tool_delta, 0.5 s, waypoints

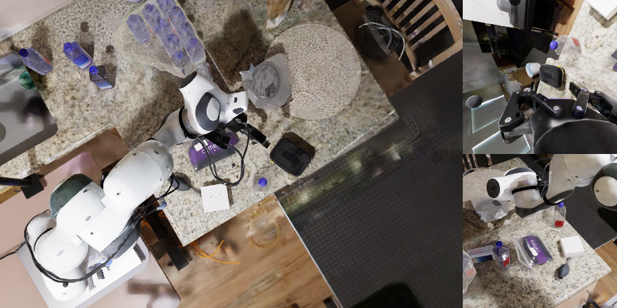R 98 1298 177, 65 62 -44, -48 78 39, 88. Camera 1570, 0 99 11, 100 0 0

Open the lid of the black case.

R438511550514503497500
